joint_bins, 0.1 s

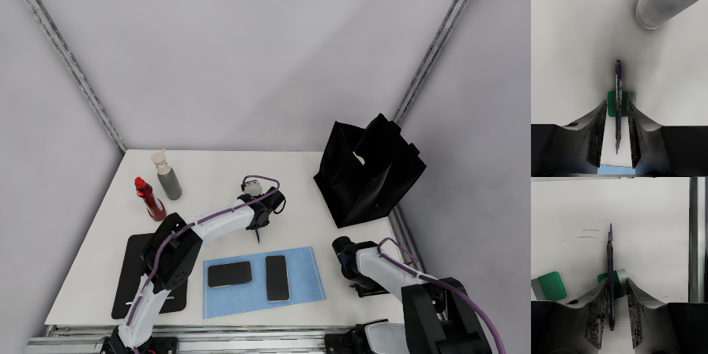R joints 10 81 32 -55 44 108, 155 -374 21, -6 -71 -70, -100 6 2, 24. L joints -45 131 100 -40 -30 -54, 391 -1 20, 55 14 -82, 25 -97 0, 23. Camera -49 -19 842, 62 -3 -79, -2 -100 2

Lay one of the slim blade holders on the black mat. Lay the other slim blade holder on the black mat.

128 128 128 128 128 128 72 128 128 128 128 128 128 72
